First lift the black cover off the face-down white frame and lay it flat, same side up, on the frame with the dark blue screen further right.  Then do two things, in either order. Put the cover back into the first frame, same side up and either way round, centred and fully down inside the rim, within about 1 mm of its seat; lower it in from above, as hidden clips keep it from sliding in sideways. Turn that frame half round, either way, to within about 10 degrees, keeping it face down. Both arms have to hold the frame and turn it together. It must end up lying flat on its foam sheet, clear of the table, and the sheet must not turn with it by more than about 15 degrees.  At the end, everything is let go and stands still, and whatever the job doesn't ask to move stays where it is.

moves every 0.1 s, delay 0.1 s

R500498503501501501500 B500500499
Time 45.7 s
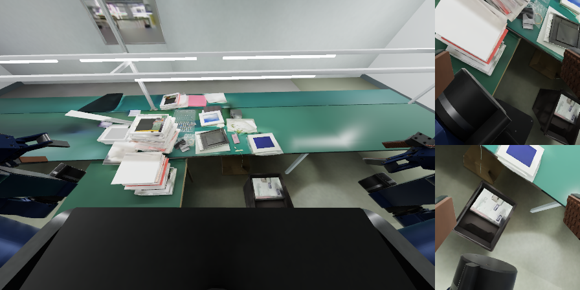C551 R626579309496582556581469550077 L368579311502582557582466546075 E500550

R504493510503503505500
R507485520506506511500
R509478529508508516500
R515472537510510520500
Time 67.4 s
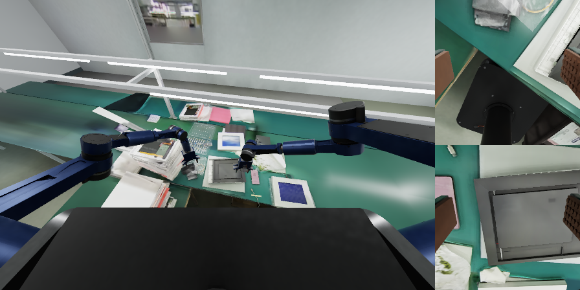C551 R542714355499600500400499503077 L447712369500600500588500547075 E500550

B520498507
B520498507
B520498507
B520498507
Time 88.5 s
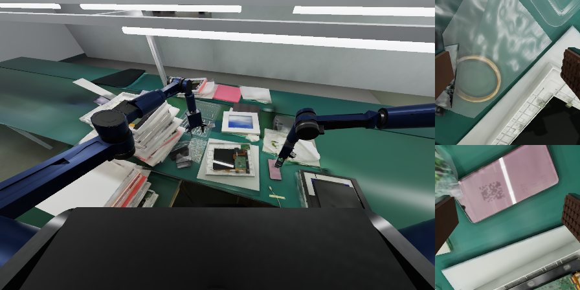C551 R582658342508600501453505412075 L467653398500600500589500547075 E500550

R433525483499475503500
R438522480499477503500
R446517479500481503500
R455513479500484503500
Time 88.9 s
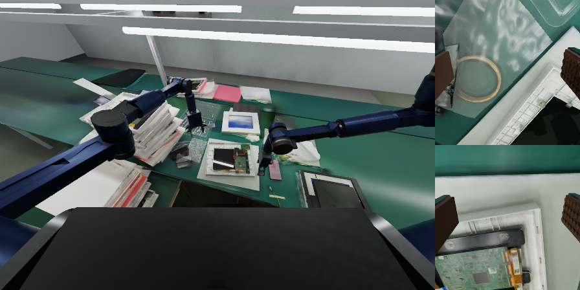C551 R556667335503600503484503401075 L467653398500600500589500547075 E500550

R469509485499489502500
R482505491499494501500
R492502496
R498501499
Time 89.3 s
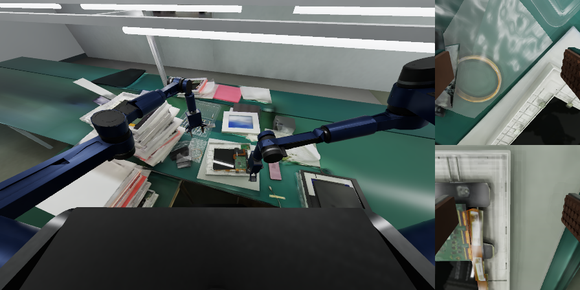C551 R547669331501600502495502400075 L467653398500600500589500547075 E500550

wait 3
L500502500500501501500
L501507500502503502500
L504512500503506503500
L506516499505510504500
L510519496506513505500
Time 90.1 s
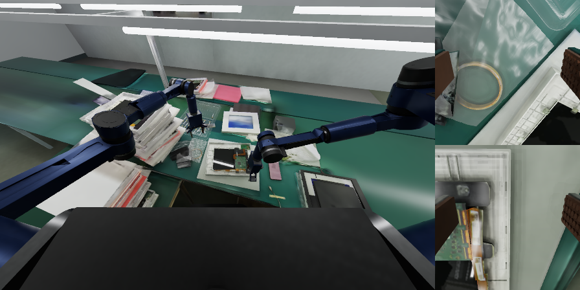C551 R547669331501600502495502400075 L469657398496600505592502538075 E500550

L514519493507515504500
L514518493507515503500
L519517489507516502500
L521513487507516500500
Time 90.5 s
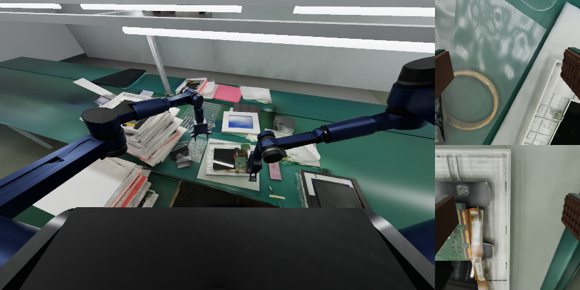C551 R547669331501600502495502400075 L476665395494598517598503517075 E500550

L521510485507515499500
L521508483505514498500
L516506486504511498500
L508503492502505499500
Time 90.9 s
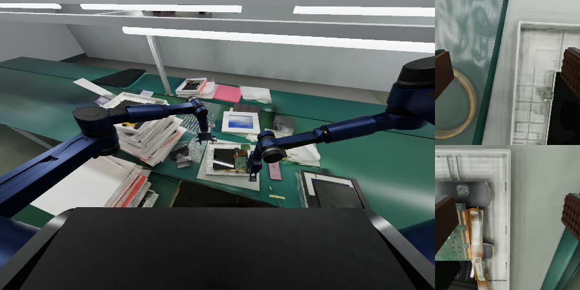C551 R547669331501600502495502400075 L484668388501597526600499497075 E500550

L503501497
hold
hold
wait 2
R501503500500500500460 L500503500501501500460
